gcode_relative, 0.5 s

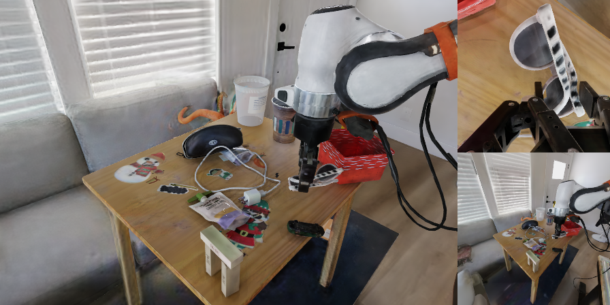R 490 55 47, -1 0 -100, -39 92 0, 44. Camera 328 586 445, 48 -70 -52, -82 -57 1

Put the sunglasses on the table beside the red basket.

G91 G1 X-0.5 Y-0.1 Z-16.4 A0.0 B0.0 C0.0 S4.0
